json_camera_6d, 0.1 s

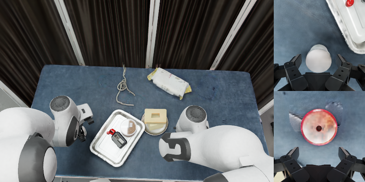R 201 226 1082, 0 46 89, -3 89 -45, 85. L -271 192 1116, 0 45 89, 48 78 -40, 74. Camera 1124, 0 -45 -89
{"right": {"position": [0.201, 0.226, 1.082], "rotation": [1.000, 0.020, -0.015, -0.025, 0.890, -0.455], "gripper": 0.085}, "left": {"position": [-0.271, 0.192, 1.116], "rotation": [0.877, -0.429, 0.219, 0.481, 0.781, -0.398], "gripper": 0.074}}

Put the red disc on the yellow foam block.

{"right": {"position": [0.202, 0.242, 1.110], "rotation": [1.000, 0.019, -0.017, -0.024, 0.891, -0.453], "gripper": 0.085}, "left": {"position": [-0.271, 0.192, 1.116], "rotation": [0.876, -0.429, 0.218, 0.481, 0.781, -0.398], "gripper": 0.074}}
